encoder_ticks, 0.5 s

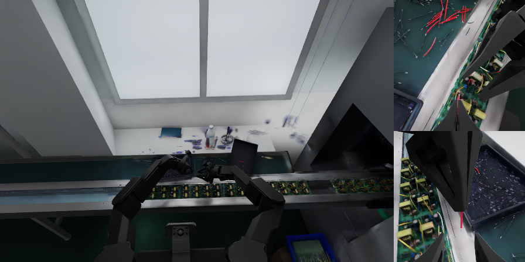R joints -58 32 75 -61 -57 43 7, 540 -70 94, 25 87 -42, 95 -30 -5, 29. L joints 58 -13 -58 52 80 -28 -62, 553 -27 105, 1 -71 -70, -79 -43 43, 0. Camera -109 -54 1141, 70 -1 -72, -3 -100 -2
1384,2408,2901,1356,1398,2542,2128,29,2708,1903,1382,2644,2956,1733,1337,0

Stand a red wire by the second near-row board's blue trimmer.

1404,2478,2883,1262,1359,2464,2177,30,2696,1893,1375,2751,2917,1910,1331,0
